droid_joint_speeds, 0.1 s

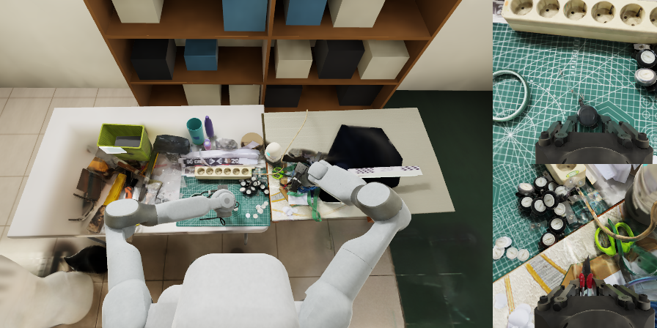R joints 38 49 -120 75 79 -13 -28, 551 -266 35, 17 30 -94, 87 -49 0, 21. L joints -4 -66 70 -89 -135 6 -70, 469 32 17, 30 4 -95, 12 -99 0, 31. Camera 59 -45 1292, 44 -2 -90, -1 -100 1

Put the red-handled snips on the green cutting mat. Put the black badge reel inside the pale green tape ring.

[-0.03, 0.24, -0.02, -0.12, -0.26, 0.21, -0.26, 1.00, -0.10, 0.10, -0.05, -0.15, -0.07, 0.04, -0.06, 1.00]
